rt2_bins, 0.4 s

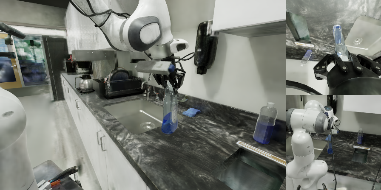R 521 -174 230, 42 -6 -91, 15 99 1, 41. Camera -15 -391 372, 79 54 -27, 56 -83 0

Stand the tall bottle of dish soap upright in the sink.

0 157 165 130 128 128 131 254
